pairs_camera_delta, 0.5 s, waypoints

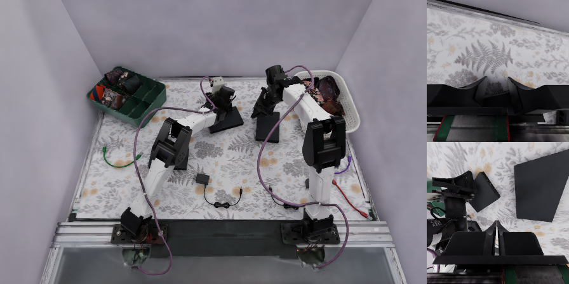R 167 -114 1041, -30 17 94, 85 50 18, 0. L 30 -176 1193, -4 -46 89, 98 -18 -5, 52. Camera 950, -2 -52 -85

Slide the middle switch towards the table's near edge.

R: position x=+0 y=+0 z=+0 rotation rx=-0.1 ry=+0.0 rz=+0.0 | L: position x=+4 y=+77 z=-19 rotation rx=-13.3 ry=+0.9 rz=+3.6 grip=-1
